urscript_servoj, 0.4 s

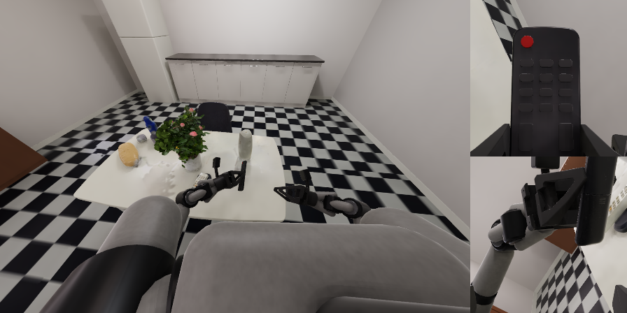R joints 37 43 21 -131 65 52 -64, 342 -111 167, 24 97 10, 51 -4 -86, 72. L joints 30 32 1 -135 61 39 -23, 431 41 150, 56 -82 -12, -46 -42 78, 37. Torso joints 640. Base. Camera 63 59 637, 70 1 -71, 2 -100 0
servoj([0.6536, 0.7520, 0.3728, -2.2840, 1.1372, 0.9106, -1.1253]) # right
rq_move(51) # right
servoj([0.5320, 0.5639, 0.0124, -2.3500, 1.0635, 0.6890, -0.4074]) # left
rq_move(150) # left
set_torso([0.640])
set_base([0.000, 0.000, 0.0000])

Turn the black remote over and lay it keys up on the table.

servoj([0.6561, 0.7521, 0.3734, -2.2840, 1.1372, 0.9075, -1.1304]) # right
servoj([0.4007, 0.5979, -0.0531, -2.3455, 0.9728, 0.8039, -0.2481]) # left
rq_move(255) # left
set_base([0.000, 0.000, -0.0004])
